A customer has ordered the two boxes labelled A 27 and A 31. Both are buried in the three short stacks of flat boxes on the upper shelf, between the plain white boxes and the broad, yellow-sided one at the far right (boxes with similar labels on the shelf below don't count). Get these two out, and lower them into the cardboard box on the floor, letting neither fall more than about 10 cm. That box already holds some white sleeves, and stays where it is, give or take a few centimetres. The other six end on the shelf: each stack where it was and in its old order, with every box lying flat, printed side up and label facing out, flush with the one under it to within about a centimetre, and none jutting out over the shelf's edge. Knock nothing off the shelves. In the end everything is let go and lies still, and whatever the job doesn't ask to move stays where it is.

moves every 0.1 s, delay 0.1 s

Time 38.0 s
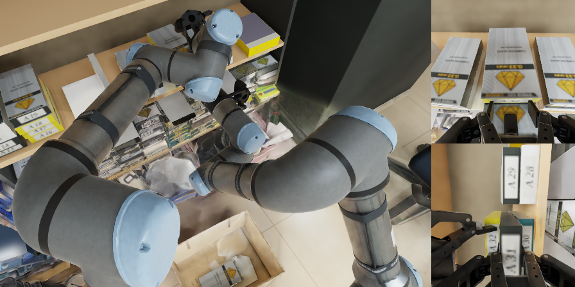C558 R485674418444505583503600496030 L480667425467580550583500556060

R546499429
R551499422
R554499418
R555500422500498499490 L503499494
R555500427499497498490 L506498489
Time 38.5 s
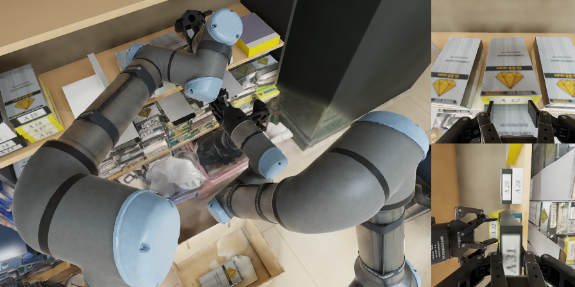C558 R498674398444505583503600496030 L480667425467580550583500556060

R558502443498490493490 L513497476
R562503457497484489490 L518495465
R562507473496478485490 L508498459503505502500
R561510484495475482490 L497501456506509503500
R554514487495473482490 L478504455511514504500
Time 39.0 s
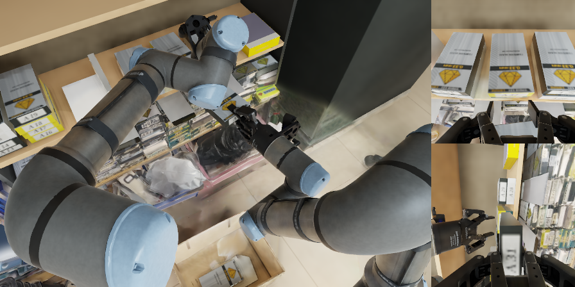C558 R516675384434514574514599495030 L483667416467579552584500554060

R547517488495473482490 L463508455514518506500
R536522485495474483490 L452510454516521507500
R526526482496475484490 L445511453518523507500
R513534476496477485490 L446511455517523507500
R501540471496478486490 L448510457517522507500
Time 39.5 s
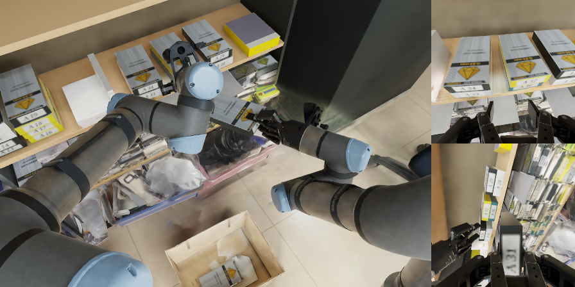C558 R527682380421531553534594496030 L471670403475568569593498535060

R485551462496479486490 L459508465513517506500
R473560454496480486490 L468506472511513505500
R461571445496479486490 L480503482507509503500
R453579439496479486490 L488502489504505502500
R450584435496479485490 L493500494502503501500
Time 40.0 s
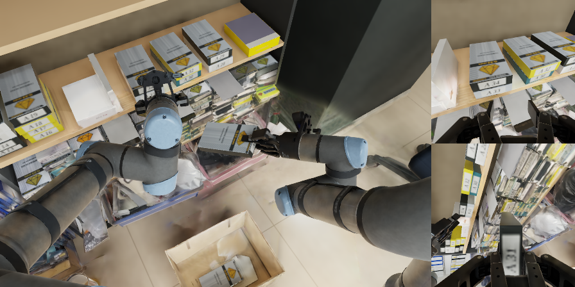C558 R521699367417545534548588502030 L461672394483558580598500521060

R450586434496479485490 L496500497
R454586432496479485490 L498500499
R459586432496479485490
R466586430496478485490
R472586429496478485490
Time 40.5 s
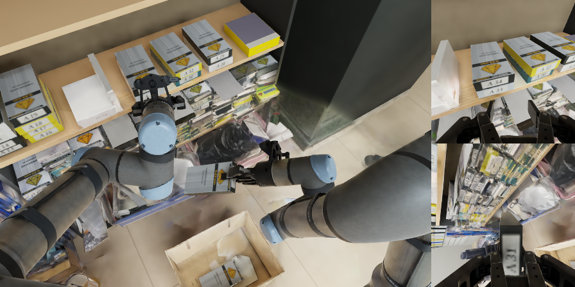C558 R507724347420559514560579510030 L460672394484558580598500519060

R479586428496478484490
R484587426496478484490
R491589424496477484490
R496590421496477483490
R500589422496477484490
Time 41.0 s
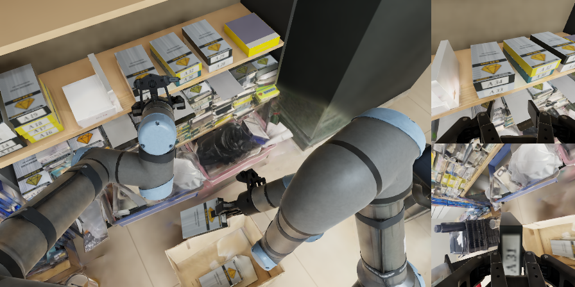C558 R501751325430571493568569522030 L460672394484558580598500519060

R503586423496478484490
R504576432496480486490
R504567440497483487490
R504551455497487490490
R503538466498490493490
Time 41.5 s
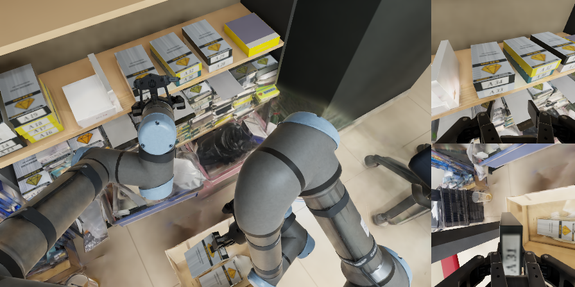C558 R502774305445580477572560535030 L460672394484558580598500519060

R503525478499493495490
R502515487499496497490
R501509493
R501505497
R500503498
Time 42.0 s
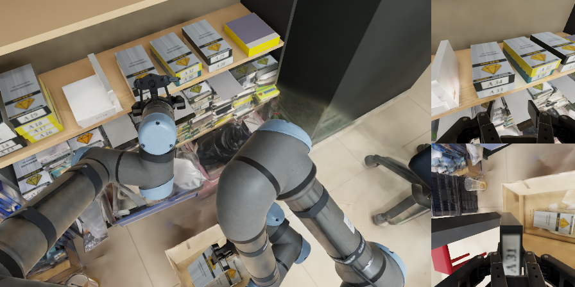C558 R502779300449582474573557538030 L460672394484558580598500519060

R500502499
hold
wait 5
R501506500
R503512501
R506529501
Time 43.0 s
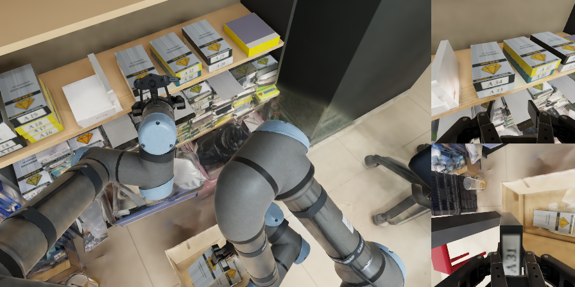C558 R502781299450582473573557538030 L460672394484558580598500519060

R510545502
R514566503
R517582503
R520593503
R522600502
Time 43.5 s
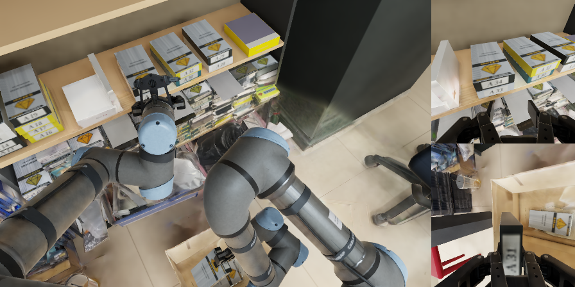C558 R506798300450582473573557538030 L460672394484558580598500519060

R522601502
R522601502
R520591502
R517581501
R513565501
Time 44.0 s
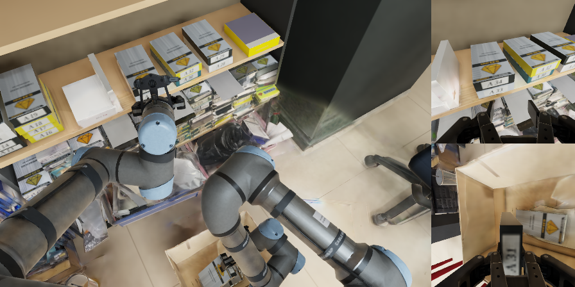C558 R512828301450582473573557538030 L460672394484558580598500519060

R508552500
R505539500
R503530500
R502519500
R501511500
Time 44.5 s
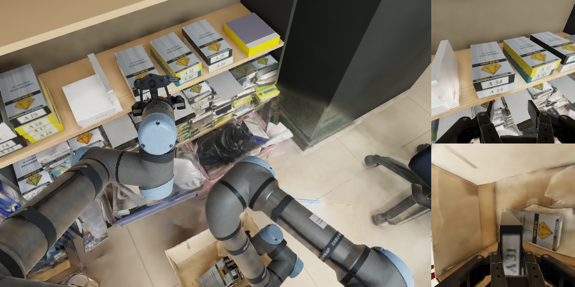C558 R514842301450582473573557538030 L460672394484558580598500519060

R500506500
R500503500
hold
hold
R501500500500500501540
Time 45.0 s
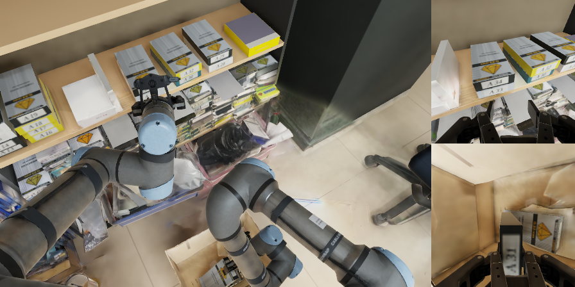C558 R514843301450582473573557538030 L460672394484558580598500519060

R501500500500500500540
R501500500500500500540
R501500501500500500540
R502502502500500500540
R503503502500500500529
